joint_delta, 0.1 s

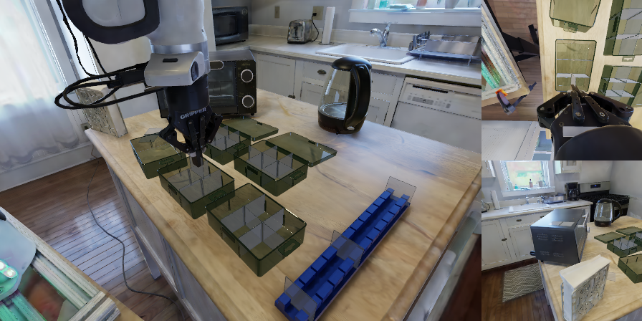R joints -47 -10 9 -153 3 142 67, 324 -255 114, -1 -1 -100, 96 -28 0, 2. Camera 9 -560 384, 71 45 -54, 52 -85 -4

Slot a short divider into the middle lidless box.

R513499513488522527527499
